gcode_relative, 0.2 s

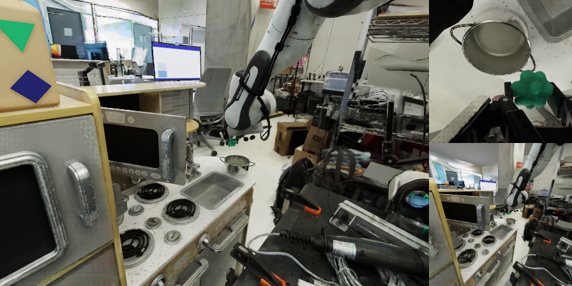R 703 -314 180, 31 -34 -89, 58 81 -11, 39. Camera 202 413 511, 59 -72 -36, -76 -65 5

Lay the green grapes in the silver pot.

G91 G1 X0.1 Y-19.0 Z-14.8 A2.0 B-0.7 C-1.0 S0.1
